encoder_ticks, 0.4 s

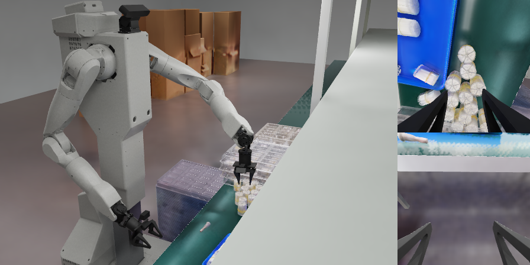R joints 31 -5 0 82 -5 16 -2, 348 -262 -52, 92 -3 -39, -3 -100 1, 89. L joints 57 28 -82 -70 3 46 55, 645 69 147, 6 -11 -99, -99 -15 -4, 49. Torso joints -182. Base. Camera 1108 -1408 955, -40 85 -34, 90 43 0
2399,1992,2053,2981,1987,2226,2030,89,2702,2370,1114,1246,2086,2573,2677,49,-182,0,0,2048

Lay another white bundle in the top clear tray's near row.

2399,1992,2053,2981,1987,2226,2030,89,2709,2295,1094,1339,2082,2579,2695,64,-182,0,0,2048
